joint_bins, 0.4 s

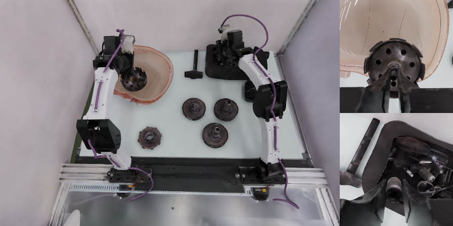R joints 13 135 123 -23 -1 -3, 617 -151 156, 80 22 -56, 28 -96 3, 25. L joints 0 96 99 -50 8 9, 428 292 265, 68 -13 -72, -19 -98 -1, 9. Camera -156 64 950, 46 6 -88, 2 -100 -6

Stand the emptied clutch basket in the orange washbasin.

123 147 130 150 130 131 0 143 162 169 122 119 118 0
